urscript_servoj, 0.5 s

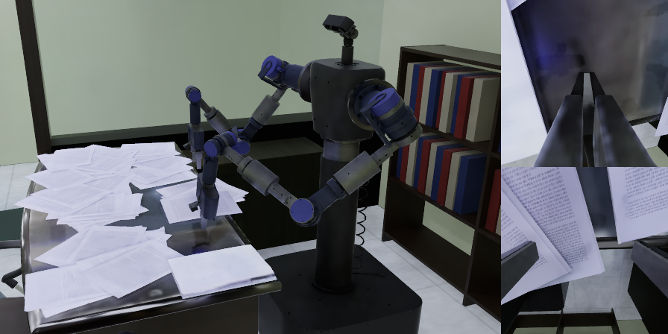R joints 119 -69 -67 -106 12 139 -3, 418 -474 99, 1 0 -100, -3 -100 0, 90. L joints 38 88 -55 -76 -38 103 -53, 544 119 81, 7 -23 -97, -6 -97 22, 0. Camera 934 1678 881, -32 -88 -34, -94 34 0
servoj([2.0725, -1.2081, -1.1696, -1.8419, 0.2132, 2.4322, -0.0573]) # right
rq_move(1) # right
servoj([0.6650, 1.5409, -0.9554, -1.3241, -0.6578, 1.7980, -0.9273]) # left
rq_move(255) # left

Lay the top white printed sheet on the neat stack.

servoj([2.0671, -1.2105, -1.1689, -1.8476, 0.2137, 2.4327, -0.0558]) # right
servoj([0.5971, 1.6463, -0.8255, -1.1781, -0.7169, 1.7486, -1.0081]) # left
